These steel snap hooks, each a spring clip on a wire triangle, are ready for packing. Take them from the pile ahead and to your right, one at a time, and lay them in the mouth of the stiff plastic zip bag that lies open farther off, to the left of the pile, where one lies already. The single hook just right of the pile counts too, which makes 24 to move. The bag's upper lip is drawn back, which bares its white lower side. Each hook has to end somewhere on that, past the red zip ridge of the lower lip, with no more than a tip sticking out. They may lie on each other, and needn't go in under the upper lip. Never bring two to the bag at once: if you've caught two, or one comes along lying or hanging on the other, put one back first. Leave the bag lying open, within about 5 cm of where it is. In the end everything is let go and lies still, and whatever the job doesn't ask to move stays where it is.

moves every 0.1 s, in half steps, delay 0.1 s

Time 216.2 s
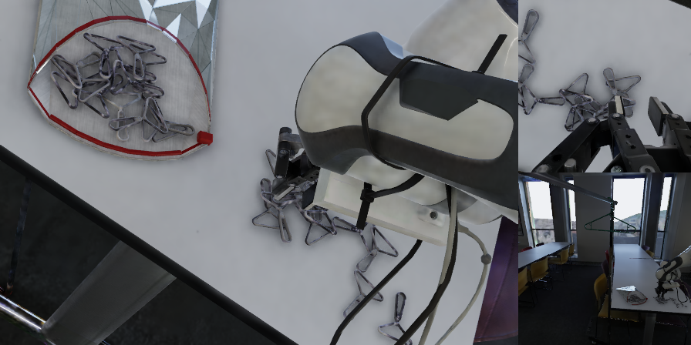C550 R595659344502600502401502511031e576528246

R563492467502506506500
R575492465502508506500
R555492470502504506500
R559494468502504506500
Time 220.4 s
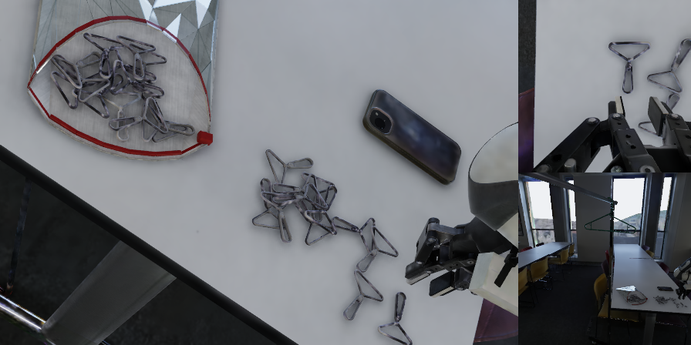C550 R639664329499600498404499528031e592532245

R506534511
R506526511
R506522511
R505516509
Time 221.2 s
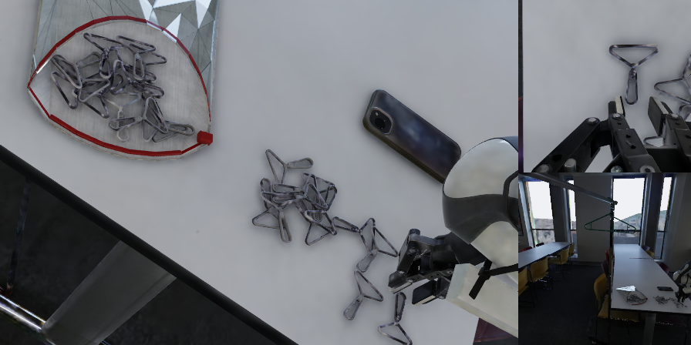C550 R639672329499600498404499528031e593536248

R505510509
R505508509
R505506509
R505504507
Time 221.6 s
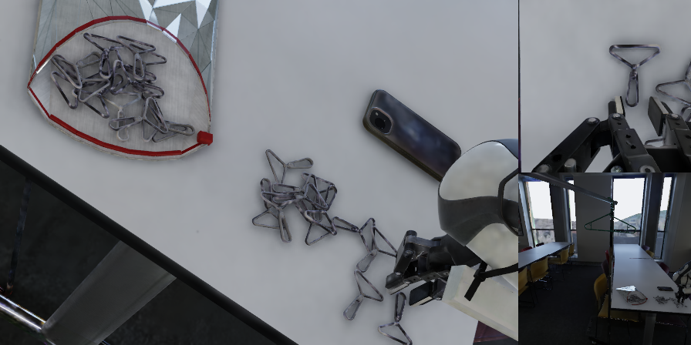C550 R639673329499600498404499528031e594537248

R505502507
R505502507
R504502505
hold
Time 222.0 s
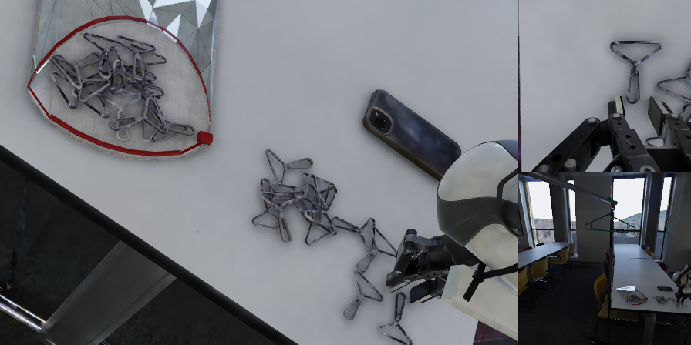C550 R640673330499600499404500528031e594537249

hold
hold
hold
hold
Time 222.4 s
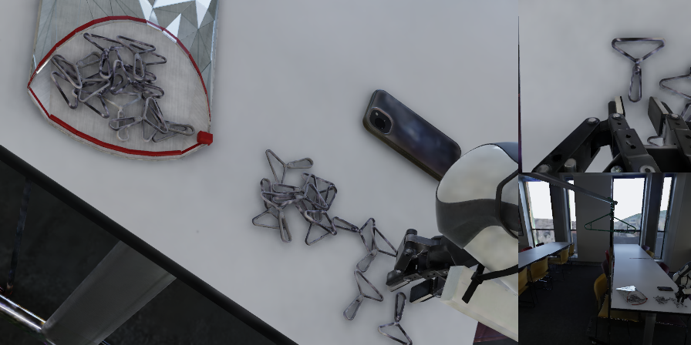C550 R640673330500600500404500528031e594537249

R499498496
R499498496
R499498496
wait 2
R499498498500500500470
R499498498500500500470
R499496498500500500473
R499498498500500500483
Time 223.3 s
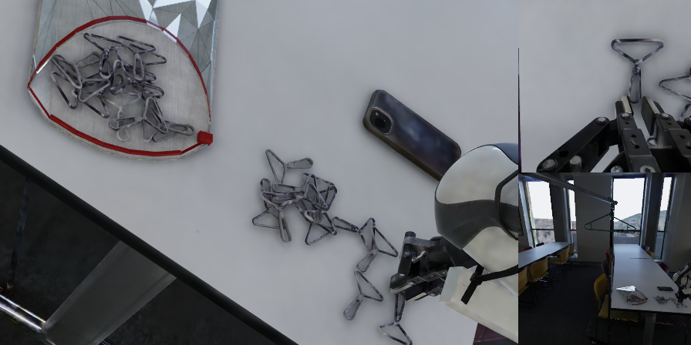C550 R640674330500600500404500528017e594537249

R499498498500500500488
R499498498500500500488
R499498498500500500488
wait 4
R499490498
R500480500
R500464500
R500448500
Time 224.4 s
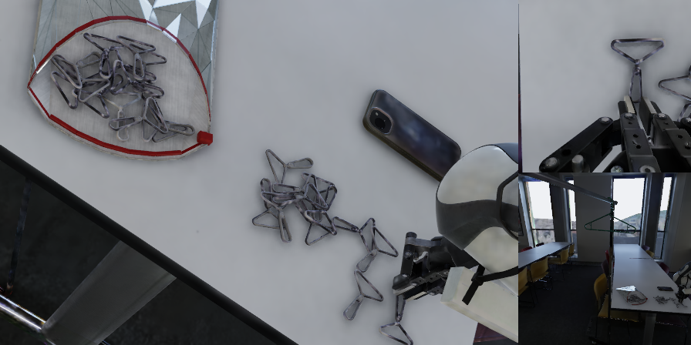C550 R640673330500600500404500528012e594537248

R499430496
R497416492
R496410489
R497412486
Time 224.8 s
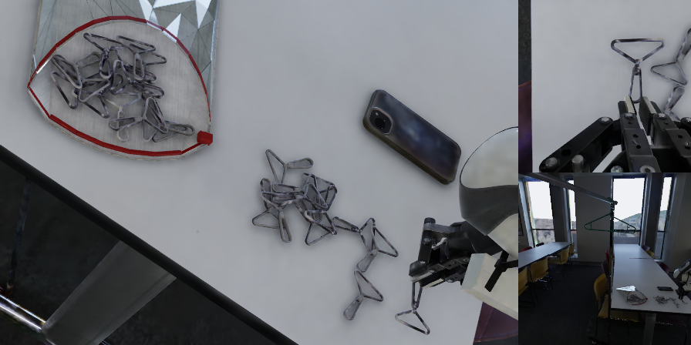C550 R640664332500600502404499528012e593532245

R499438485494500500490
R499466485494500500490
R502488487494500500490
R502502489494500500490
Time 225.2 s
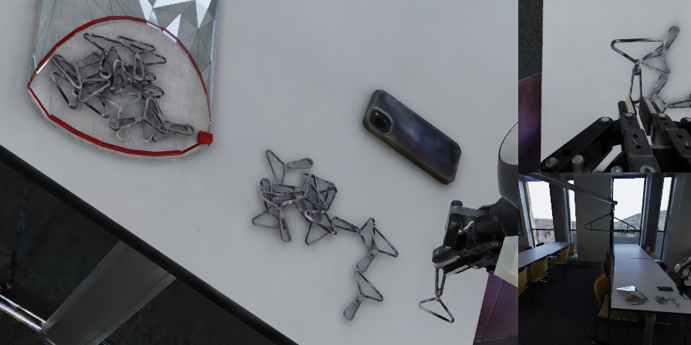C550 R640654331499600502404499528012e591527241

R505504490494500500490
R506502492
R505500496
R504498501
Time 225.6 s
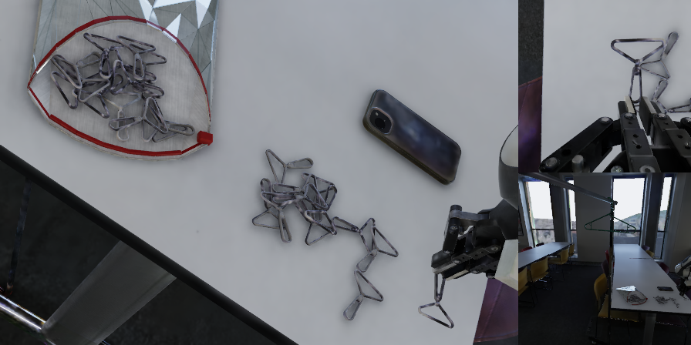C550 R640654330499600501404499528012e591527241

R503498503
R504498505
R504498505
R504500505
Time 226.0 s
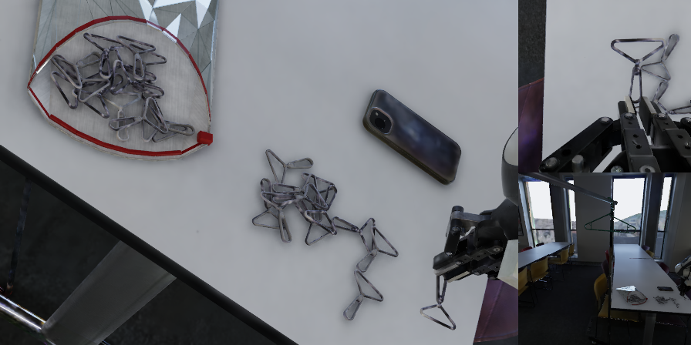C550 R640654330499600500404499528012e591527241

R501502504
R501504502
R501506502
R501506502
R503504501
R503504501
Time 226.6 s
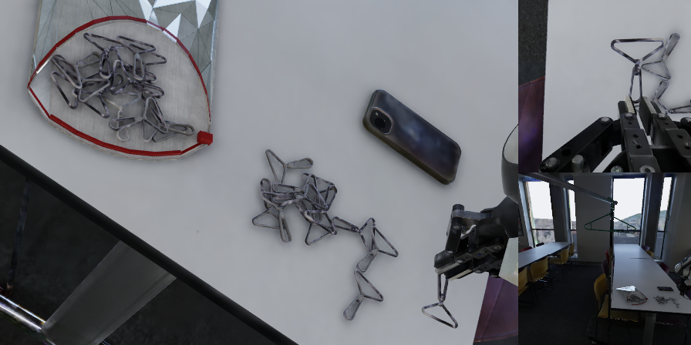C550 R640654330499600500404499527012e591527241

hold
hold
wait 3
R483500506502506499490
R469500513504510499490
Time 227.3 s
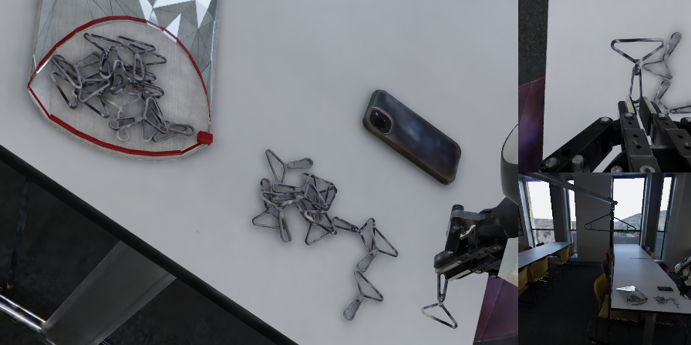C550 R640654330499600500404499528012e591527242

R442500523506516500490
R422502530511520500490
R430502523511518500490
R423502521511520502490
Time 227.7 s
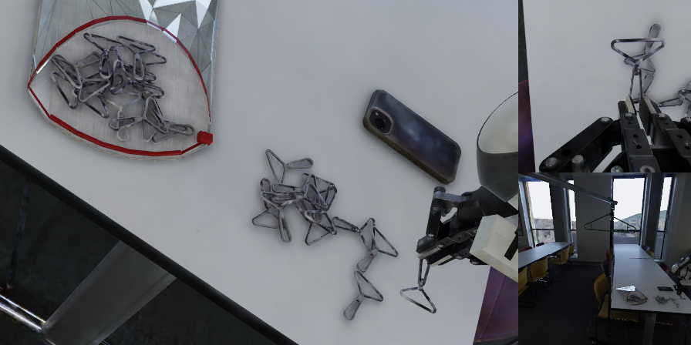C550 R633655334500600501406500535012e588527243

R418498521514524503490
R410494522515526505490
R428492513512520504490
R423488511513522506490
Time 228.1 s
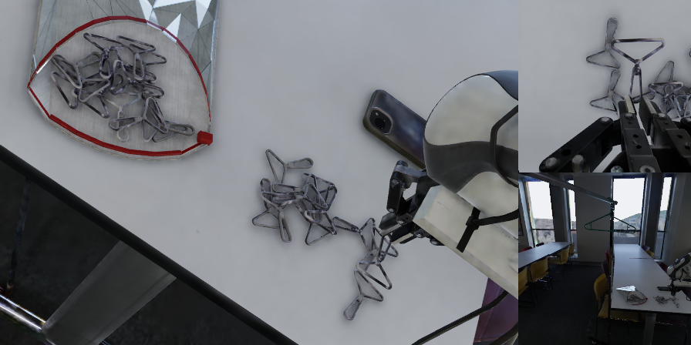C550 R622656339501600505410498544012e584527244

R420486514515524505490
R410486515515528507490
R426486507513522506490
R422486509513522506490
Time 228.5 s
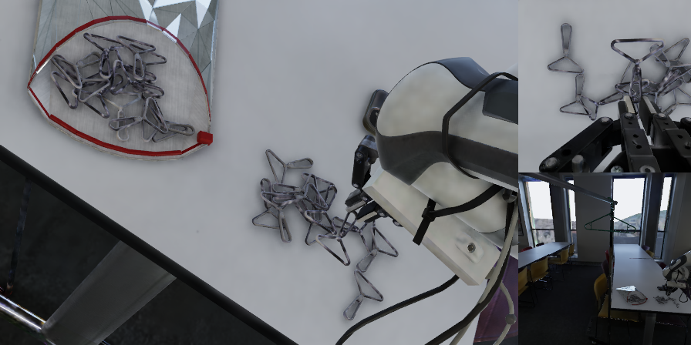C550 R611657344501599510415495553012e580527245

R421486511513524506490
R414486514513526508490
R430488506511520507490
R428488507511522507490
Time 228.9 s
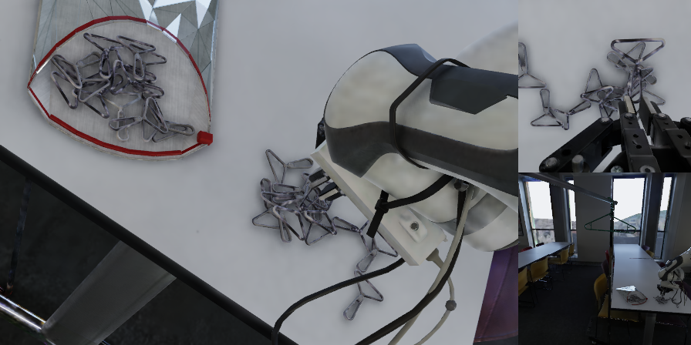C550 R600657348500599515421491561012e575527246

R427488509513524508490
R420488514513528508490
R437490508511522507490
R434492511511522507490
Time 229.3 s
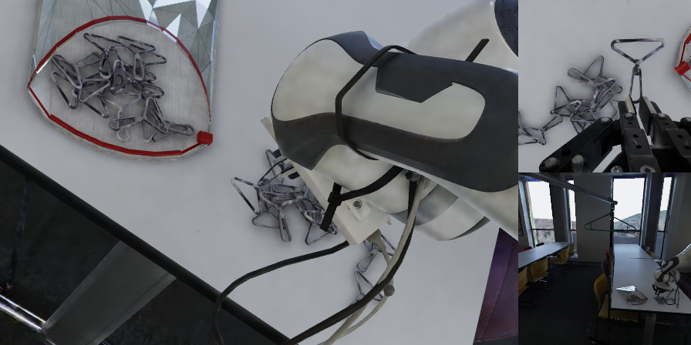C550 R590656352500598519428487568012e571527246

R433494513512524509490
R425496521513528508490
R441500515511522507490
R439504520511522507490
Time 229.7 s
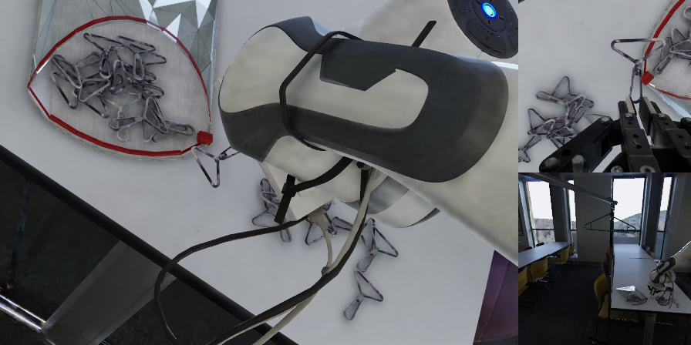C550 R577655356499597524437481575012e565527247

R437506527512524509490
R432508535512526510490
R447506530511522507490
R446512538511520507490
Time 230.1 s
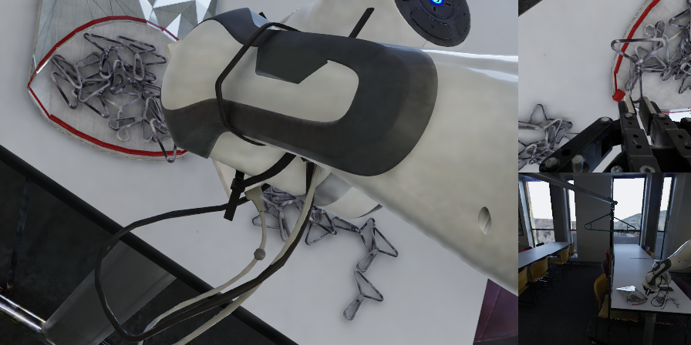C550 R566656359499596528445476580012e560529248

R445518547511520507490
R441522555512522509490
R457544558509516507490
R474562558506512504490
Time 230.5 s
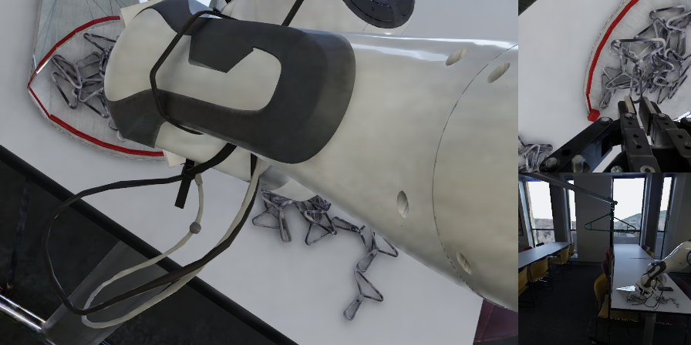C550 R558657364499595531452472583012e556532250

R494560553505508502490
R506550551505506502490
R507532538505504502490
R505518526503504503490
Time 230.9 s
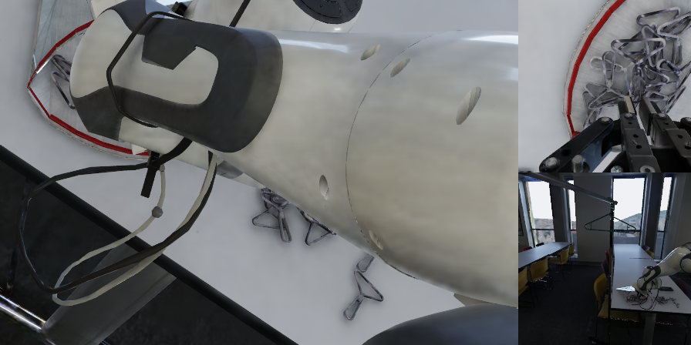C550 R554666371499595532455471584012e553541256

R506508517503504503490
R506504511504504505490
R506500504504504505514
R505500502501504504510
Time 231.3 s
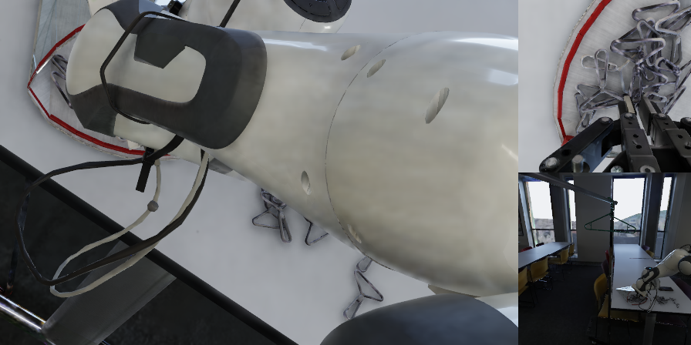C550 R554667373499594533455470584012e553544257

R505498502501504504510
R505498502501504504500
R503484497
R504472492
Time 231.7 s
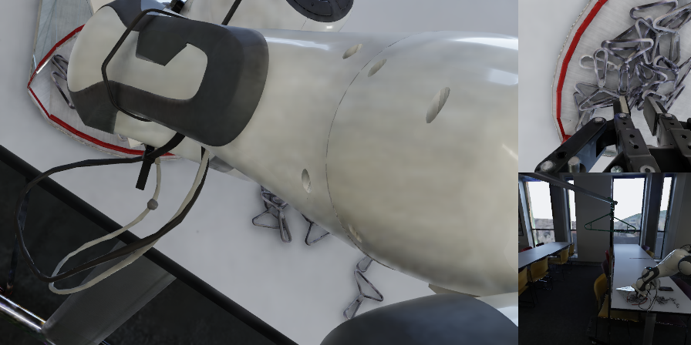C550 R554667373499594533456470584022e553543257

R510448473
R515428454499500503500
R537430432494496500500
R554442413489490500500
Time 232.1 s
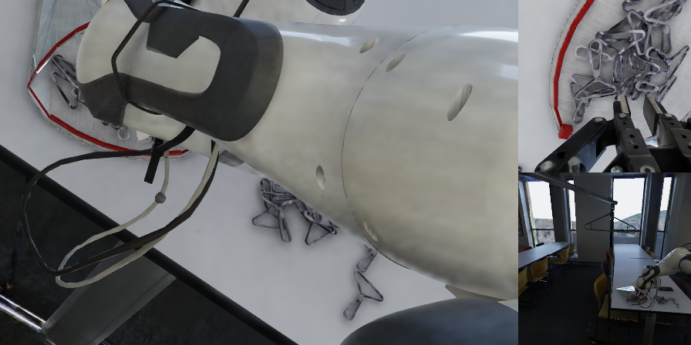C550 R556663374499594535456469584022e554541256

R569458401486484497500
R557472416487486498500
R558480420487484498500
R561484421487482498500
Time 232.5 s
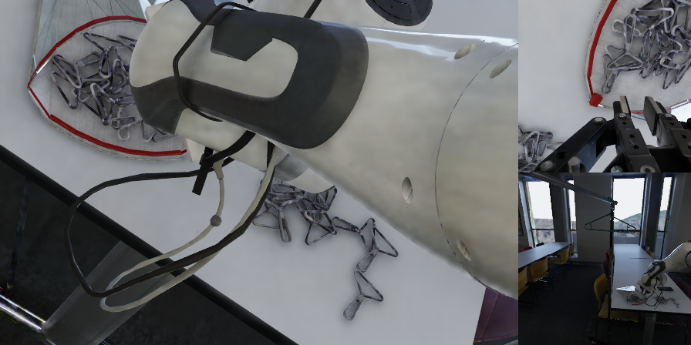C550 R565658366500595531453473584022e557533251

R566486417485480499500
R551486429487484500500
R554486432487482500500
R558488430487480498500
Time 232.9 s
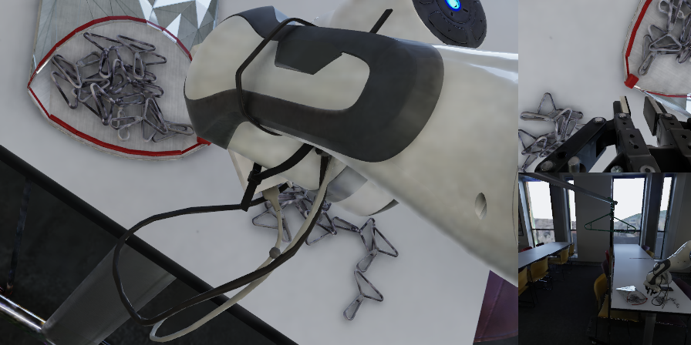C550 R576658359500597526448478583022e562530249

R567490427487478498500
R552488437489482500500
R554488436489482500509
R557488435487480500509
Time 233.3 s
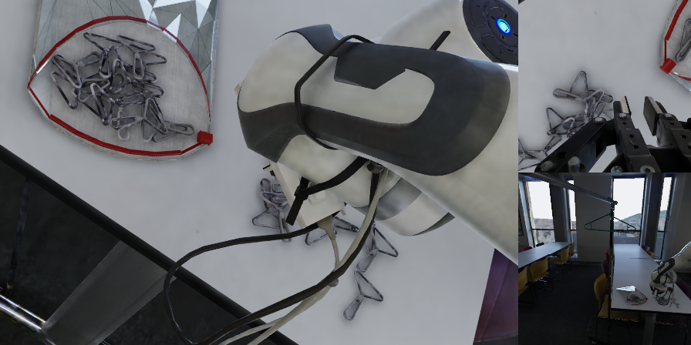C550 R587658353500598521443483580023e567528248

R565490432487478498507
R551490441489482500500
R553490441489482500500
R556490437487480500500
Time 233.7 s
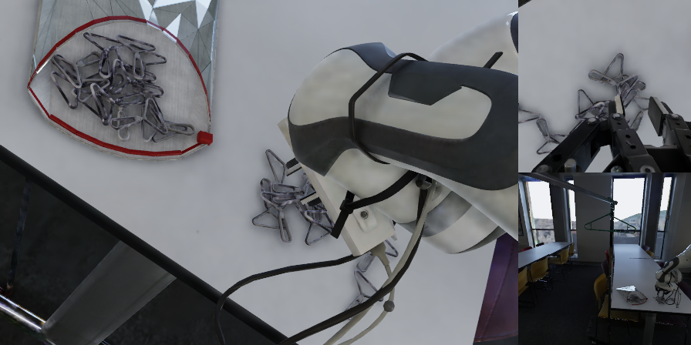C550 R596658348501599516438488578031e570527247

R566490434485478501500
R552488443490482501500
R556488444490482501500
R560490442490480501500
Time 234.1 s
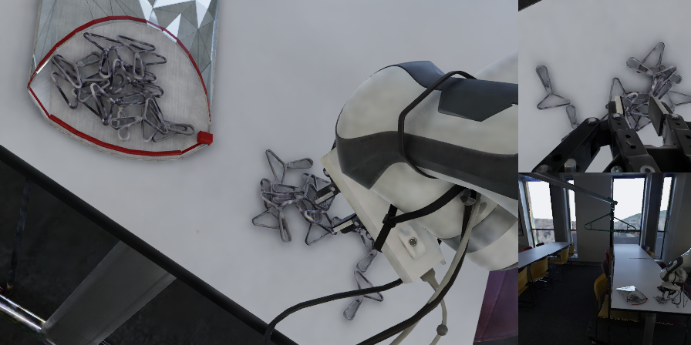C550 R607659342501599511433493574031e575527246

R561490440487480500500
R549490448490482501500
R543488455490484501500
R535486462492484501500
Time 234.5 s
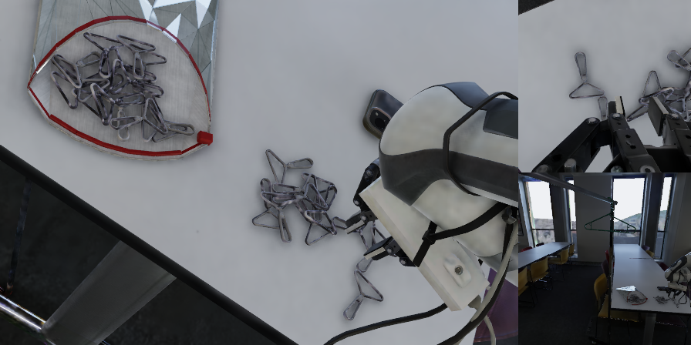C550 R617660336500600506429496570031e579527245

R532486465492486501500
R529486468494486500500
R526488472494488502500
R517488477494490502500
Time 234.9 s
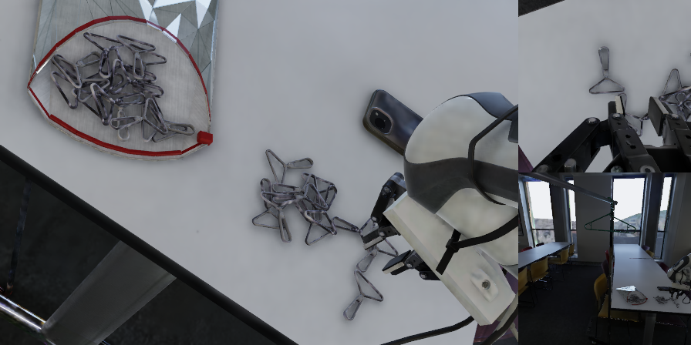C550 R623660333501600503426498567031e581527244

R513488478494490502500
R514490480496490501500
R514490480496490501500
R517492477496490501500
